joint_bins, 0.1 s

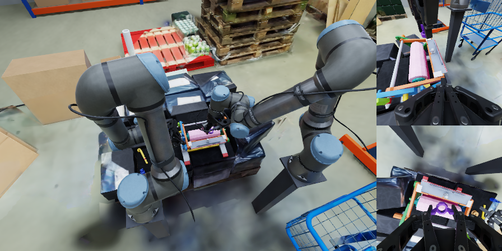R joints -24 -107 -124 -36 88 -133, 326 -12 272, 3 5 -100, -32 95 3, 55. L joints -79 -109 -146 -36 52 -238, 310 155 217, -18 -67 -72, -97 25 1, 0. Camera -264 245 1146, 59 -12 -79, -22 -98 -1

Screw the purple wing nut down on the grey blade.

129 127 128 129 128 116 42 128 128 128 128 128 128 0
